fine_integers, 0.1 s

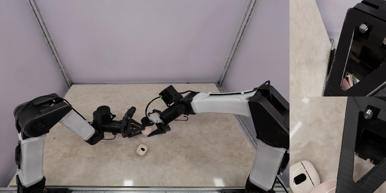R 243 -16 119, -15 75 -65, 87 41 27, 49. L 244 11 119, -7 -99 -7, -26 -5 96, 34. Camera -153 -16 674, 75 2 -67, 1 -100 -2
24263,-1561,11937,-11802,-21357,-8611,4949,24444,1098,11872,16244,-2683,1406,3368

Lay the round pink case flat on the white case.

24188,-1900,11358,-11816,-21129,-8135,652,24515,4889,11879,16360,-2669,1273,3392
